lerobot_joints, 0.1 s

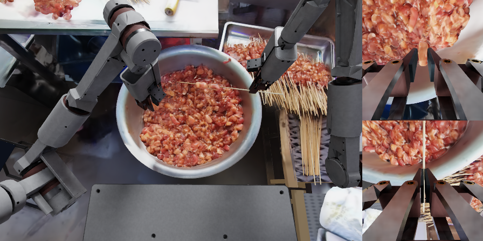R joints 141 -92 -102 -79 10 128 -66, 501 -200 453, 0 0 -100, 99 -14 0, 2. L joints -117 -101 138 -98 -15 123 69, 459 107 431, 0 1 -100, -81 59 0, 16. Camera 215 9 953, 35 2 -94, 0 -100 -2
{"right_j1.pos": 141.0, "right_j2.pos": -92.5, "right_j3.pos": -102.2, "right_j4.pos": -78.7, "right_j5.pos": 10.4, "right_j6.pos": 128.4, "right_j7.pos": -66.2, "right_grip.pos": 2, "left_j1.pos": -117.1, "left_j2.pos": -101.0, "left_j3.pos": 138.5, "left_j4.pos": -97.9, "left_j5.pos": -15.4, "left_j6.pos": 123.3, "left_j7.pos": 69.5, "left_grip.pos": 20}

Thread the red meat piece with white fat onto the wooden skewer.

{"right_j1.pos": 141.0, "right_j2.pos": -92.5, "right_j3.pos": -102.2, "right_j4.pos": -78.7, "right_j5.pos": 10.4, "right_j6.pos": 128.4, "right_j7.pos": -66.2, "right_grip.pos": 0, "left_j1.pos": -122.1, "left_j2.pos": -101.1, "left_j3.pos": 134.6, "left_j4.pos": -92.3, "left_j5.pos": -17.1, "left_j6.pos": 121.4, "left_j7.pos": 59.3, "left_grip.pos": 12}
